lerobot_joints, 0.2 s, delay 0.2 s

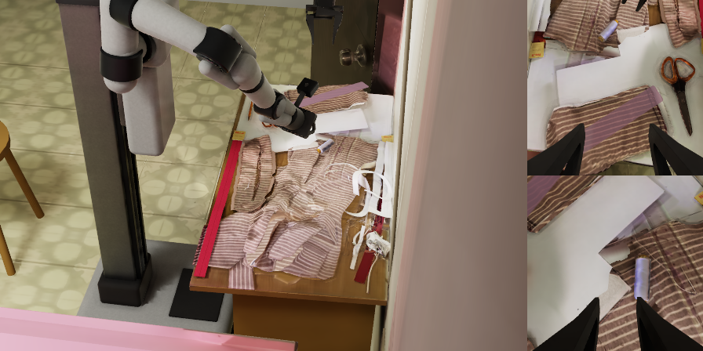R joints -86 19 -118 -94 85 -7 6, 433 53 82, 34 61 -72, 89 -45 4, 28. L joints -72 77 -80 -86 41 -14 -68, 444 296 203, 5 -64 -77, -100 -9 0, 51. Torso joints 579. Base. Camera 592 -1773 1453, -11 76 -64, 99 15 0
{"right_j1.pos": -86.5, "right_j2.pos": 19.3, "right_j3.pos": -117.8, "right_j4.pos": -93.7, "right_j5.pos": 85.4, "right_j6.pos": -7.2, "right_j7.pos": 5.9, "right_grip.pos": 32, "left_j1.pos": -72.1, "left_j2.pos": 76.9, "left_j3.pos": -79.5, "left_j4.pos": -85.9, "left_j5.pos": 41.2, "left_j6.pos": -14.0, "left_j7.pos": -68.0, "left_grip.pos": 57, "t1.pos": 579.5, "forward.pos": 0.0, "left.pos": 0.0, "turn_left.pos": 0.0}

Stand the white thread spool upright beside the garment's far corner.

{"right_j1.pos": -76.3, "right_j2.pos": 23.8, "right_j3.pos": -114.2, "right_j4.pos": -87.2, "right_j5.pos": 79.6, "right_j6.pos": -9.8, "right_j7.pos": 4.6, "right_grip.pos": 33, "left_j1.pos": -72.1, "left_j2.pos": 76.9, "left_j3.pos": -79.5, "left_j4.pos": -85.9, "left_j5.pos": 41.2, "left_j6.pos": -14.0, "left_j7.pos": -68.0, "left_grip.pos": 58, "t1.pos": 579.5, "forward.pos": 0.0, "left.pos": -0.1, "turn_left.pos": 0.0}
